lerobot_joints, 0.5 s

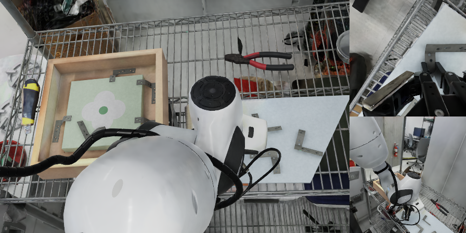R joints -21 44 5 -110 -7 154 40, 597 -162 22, 1 1 -100, 78 63 2, 15. Camera 295 -207 866, 44 17 -88, 6 -98 -16
{"j1.pos": -20.7, "j2.pos": 43.6, "j3.pos": 4.9, "j4.pos": -109.5, "j5.pos": -7.4, "j6.pos": 154.1, "j7.pos": 40.5, "grip.pos": 17}

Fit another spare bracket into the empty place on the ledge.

{"j1.pos": -21.5, "j2.pos": 40.0, "j3.pos": 5.7, "j4.pos": -110.5, "j5.pos": -7.3, "j6.pos": 151.3, "j7.pos": 38.4, "grip.pos": 46}
